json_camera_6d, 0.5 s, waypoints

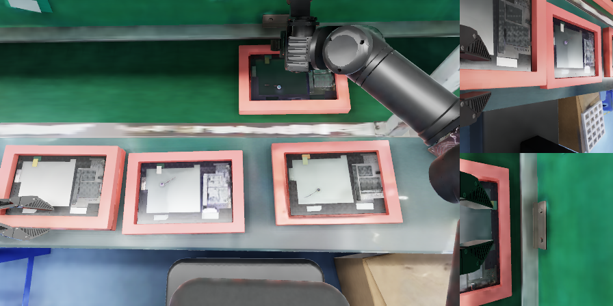R 155 -276 837, 4 -30 95, 100 0 -5, 45. L -445 161 794, 74 21 64, -2 96 -29, 43. Camera 852, -4 -31 -95
{"right": {"position": [0.155, -0.276, 0.837], "rotation": [-0.015, -0.954, -0.301, 0.999, -0.001, -0.047], "gripper": 0.045}, "left": {"position": [-0.445, 0.161, 0.794], "rotation": [0.671, -0.202, -0.714, -0.022, 0.957, -0.291], "gripper": 0.043}}

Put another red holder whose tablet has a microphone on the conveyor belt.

{"right": {"position": [0.155, -0.276, 0.837], "rotation": [-0.017, -0.956, -0.293, 0.999, -0.005, -0.039], "gripper": 0.045}, "left": {"position": [-0.448, 0.159, 0.771], "rotation": [0.672, -0.213, -0.709, -0.021, 0.952, -0.306], "gripper": 0.045}}
